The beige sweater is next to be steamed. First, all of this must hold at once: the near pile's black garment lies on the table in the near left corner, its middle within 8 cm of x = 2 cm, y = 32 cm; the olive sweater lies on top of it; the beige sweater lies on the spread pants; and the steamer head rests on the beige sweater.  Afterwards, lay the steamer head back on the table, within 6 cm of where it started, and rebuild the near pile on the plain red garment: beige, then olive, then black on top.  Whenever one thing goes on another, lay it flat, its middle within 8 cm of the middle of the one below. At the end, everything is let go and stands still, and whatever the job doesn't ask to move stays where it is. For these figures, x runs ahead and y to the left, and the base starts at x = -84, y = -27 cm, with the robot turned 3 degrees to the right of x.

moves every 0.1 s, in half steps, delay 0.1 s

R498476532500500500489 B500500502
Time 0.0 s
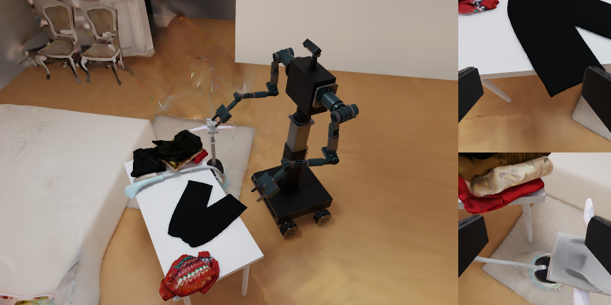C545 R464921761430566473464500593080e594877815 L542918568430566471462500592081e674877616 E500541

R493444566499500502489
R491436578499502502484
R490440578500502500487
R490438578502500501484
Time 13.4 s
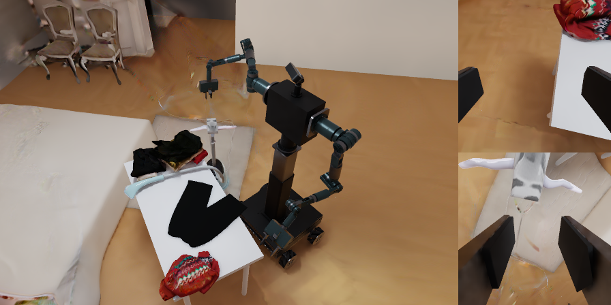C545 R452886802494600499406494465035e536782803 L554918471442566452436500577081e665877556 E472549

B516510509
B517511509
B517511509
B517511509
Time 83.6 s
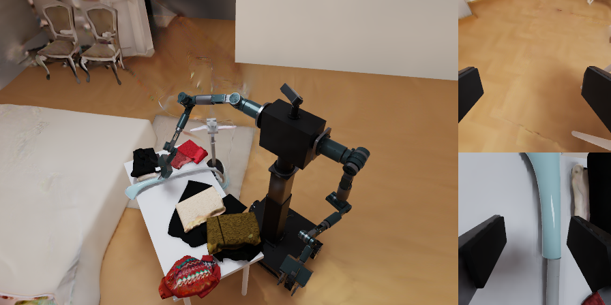C545 R371928619449586498464481591046e432808679 L574918415452566442423500564081e669877519 E471549

R557430464489514489489
R560430461489514489490
R531460480494508493500
R505490491
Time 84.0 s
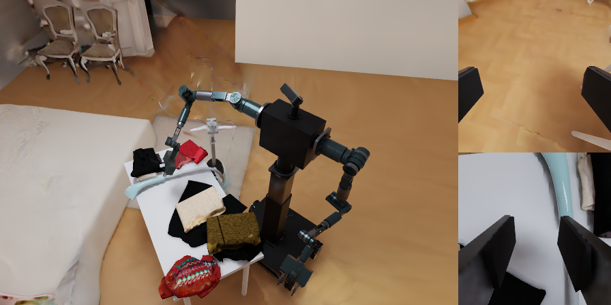C545 R383914612456590496473491596034e433801684 L574918415452566442423500564081e669877519 E471549

hold
hold
hold
R506502496e499504497
R523510485499506497500e497512490
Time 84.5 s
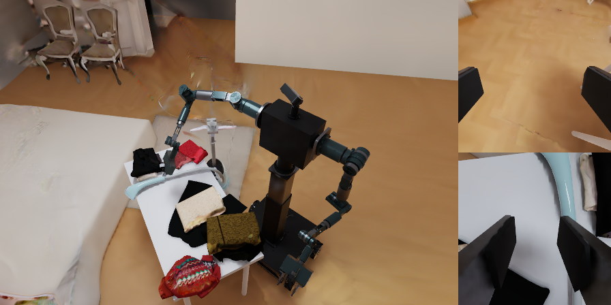C545 R384913611456590496473491596033e433801684 L574918415452566442423500564081e669877519 E471549

R546522470494510493500e496522481
R568532455493512491500e497532475
R589538446492518486500e498544467
R609542439490522486500e502554462
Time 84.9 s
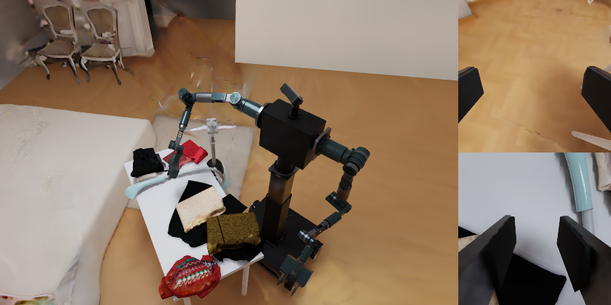C545 R395918605461592497482496598033e432806680 L574918415452566442423500564081e669877519 E471549

R622542438489524485500e504562461
R637542439488528480500e511568461
R644538444490532481500e518574460
R649532448490534481500e524578460
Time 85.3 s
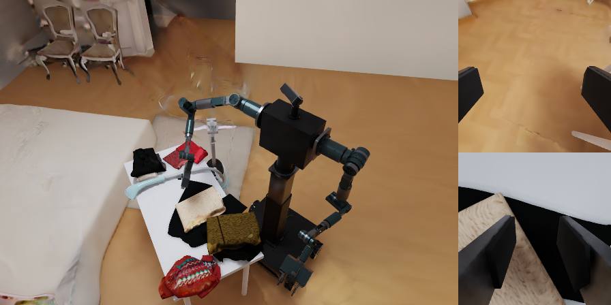C545 R422927593472596496504505600033e434820672 L574918415452566442423500564081e669877519 E471549

R651526453491536479500e531578465
R646518459493538480500e537578469
R638510465492538482500e542574475
R627504471494536483500e543568478
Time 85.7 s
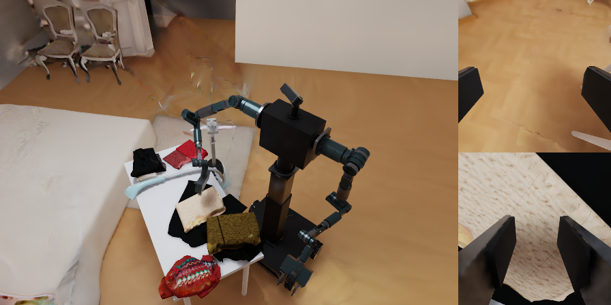C545 R453931583484599497534509594033e441836665 L574918415452566442423500564081e669877519 E471549

R609500479496534483500e542558484
R593496482497532486500e539550487
R575496490497526490500e534540489
R554496493498518493500e527528495
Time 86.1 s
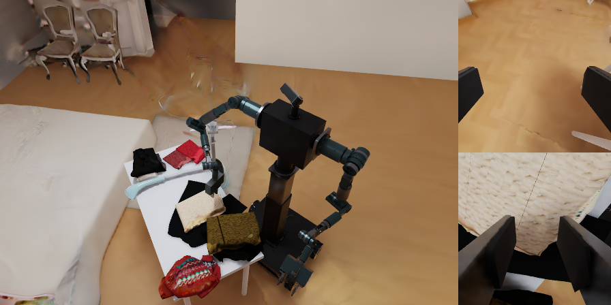C545 R475931579494600496558506581033e449847661 L574918415452566442423500564081e669877519 E471549

R529498496500510496500e516518498
R510500497e504506500
hold
hold
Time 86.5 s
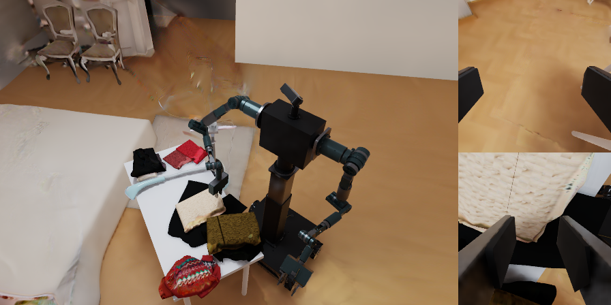C545 R480930578496600496563505577033e453851661 L574918415452566442423500564081e669877519 E471549

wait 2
R501534496e511510500
R501598498501502498500e530526501
R503610508e533528502
R503556510e516514502
